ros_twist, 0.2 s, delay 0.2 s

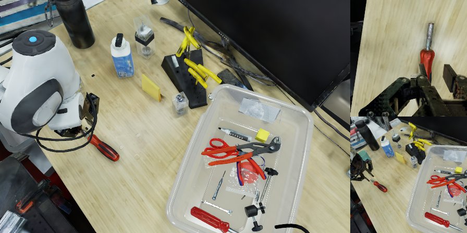R 380 124 90, -3 0 -100, 99 15 -3, 30. Camera 309 -282 813, 33 32 -89, 69 -72 0

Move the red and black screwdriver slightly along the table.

twist: {linear: {x: -0.010, y: -0.037, z: -0.008}, angular: {x: 0.00, y: 0.00, z: -0.04}}
gripper: {position: 0.031}
